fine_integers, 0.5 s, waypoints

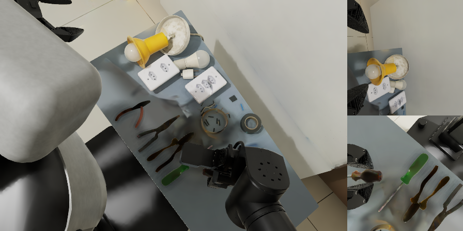R 305 -177 67, -11 13 -99, 76 65 0, 27. L 264 352 244, 78 -18 -59, -23 -97 0, 92. Camera 151 -201 971, 18 24 -95, 79 -61 0
30503,-17731,6718,-12547,-27080,-1150,2660,26405,35187,24355,26973,-3112,13591,9240

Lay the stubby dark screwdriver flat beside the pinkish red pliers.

25420,809,7582,-6468,-29401,-3300,0,26405,35187,24355,26973,-3112,13591,9240
